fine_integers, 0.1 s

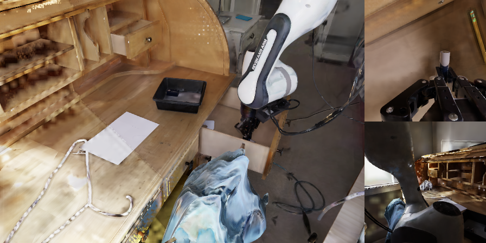R 487 -101 -118, -4 -1 -100, 13 99 -2, 13. Camera 148 613 525, 55 -58 -60, -73 -69 0
48662,-10123,-11782,-1973,-30965,263,1343

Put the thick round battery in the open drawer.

50606,-10421,-12829,-1748,-31327,24,0
